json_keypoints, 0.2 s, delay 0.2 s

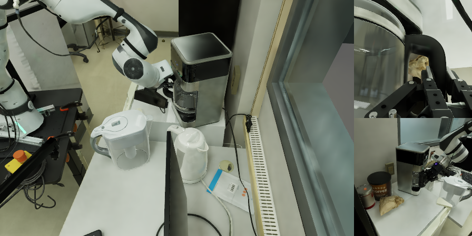R 656 56 277, 31 63 -71, -89 46 2, 20. Camera 626 -846 967, 7 70 -71, 100 -10 0
{"arm": {"points": [619.0, -20.1, 362.2, 674.1, 46.7, 276.7, 638.7, 64.9, 277.4]}}

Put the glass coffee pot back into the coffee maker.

{"arm": {"points": [633.2, -21.3, 342.0, 678.4, 52.4, 258.2, 660.3, 61.5, 258.9]}}
